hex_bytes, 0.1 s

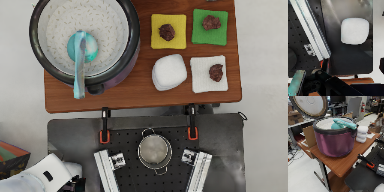R -187 837 -147, 10 100 -1, -99 10 7, 87. Camera 1003, 2 100 7, 100 -2 0

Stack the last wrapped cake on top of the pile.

8338328AB80D7F680D013
